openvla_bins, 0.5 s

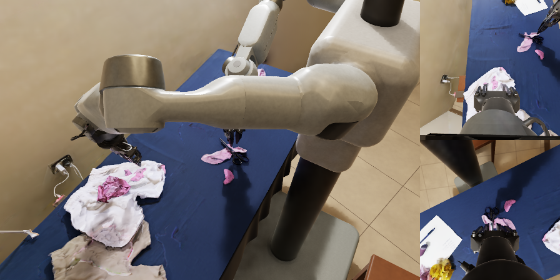R 86 12 1149, 0 65 76, -81 44 -38, 26. L -249 70 1043, 13 47 88, 86 39 -33, 50. Camera 935, 0 -66 -75

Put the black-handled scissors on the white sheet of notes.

129 150 152 128 128 128 78 128 128 128 128 128 128 142
